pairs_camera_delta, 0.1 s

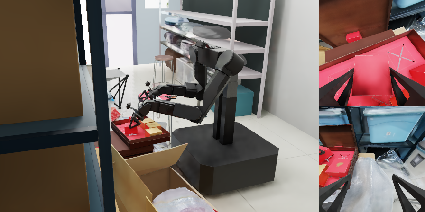R -128 -47 2224, -86 48 -17, -35 -31 89, 99. L -180 120 1908, -64 75 18, -4 -27 96, 80. Camera 829, 0 -94 -34

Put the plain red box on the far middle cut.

R: position x=+0 y=+0 z=+0 | L: position x=-4 y=+3 z=+6 rotation rx=+1.4 ry=-0.3 rz=-0.3 grip=-2
